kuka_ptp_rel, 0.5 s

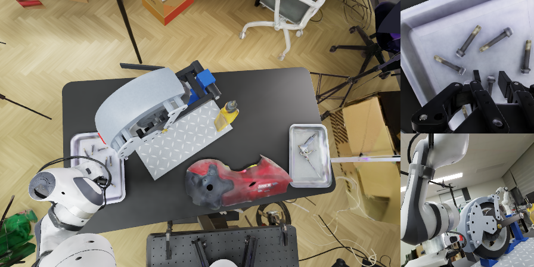R joints 49 48 -4 -99 6 146 60, 456 469 24, -1 -2 -100, 31 95 -3, 31. Camera 461 135 904, 15 -15 -98, -13 -98 13

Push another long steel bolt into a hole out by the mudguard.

PTP_REL {A1 -0.06, A2 0.34, A3 0.02, A4 0.20, A5 0.02, A6 0.08, A7 -0.05}
GRIP(31.4)
